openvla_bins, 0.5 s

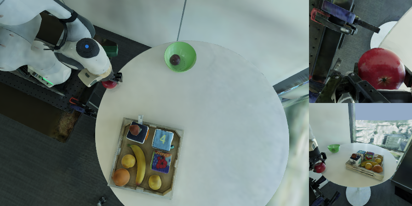R -213 -102 981, 0 21 98, 100 5 -1, 73. Camera 977, 0 -21 -98

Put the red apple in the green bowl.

165 111 95 127 122 100 93
